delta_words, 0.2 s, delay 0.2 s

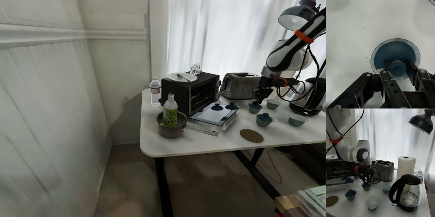R 586 357 738, -2 100 5, -96 0 -26, 27. Camera 433, 1 48 88, 100 -1 0

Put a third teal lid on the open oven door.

R left 1 up 12 near 2 tipaway 0 close 27
